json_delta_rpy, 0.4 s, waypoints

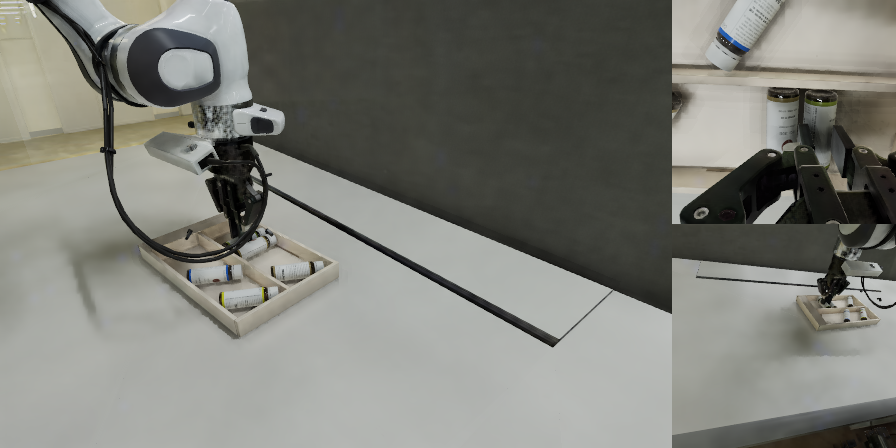R 646 71 33, 0 0 -100, -13 99 0, 21. Camera 388 -509 356, 56 70 -45, 77 -63 -2

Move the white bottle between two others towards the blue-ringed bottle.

{"arm": {"position": {"x": -1.3, "y": -1.3, "z": -10.9}, "rotation": {"roll": 0.0, "pitch": -0.3, "yaw": 0.1}, "grip": 0.30}}
